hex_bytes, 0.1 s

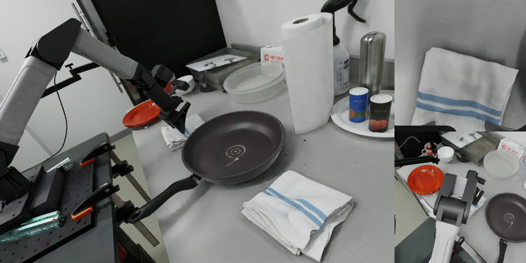R -225 404 730, 30 93 19, 57 -1 -82, 74. Camera 445, -18 51 84, 94 33 0

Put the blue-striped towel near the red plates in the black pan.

7E08028498028097FF008
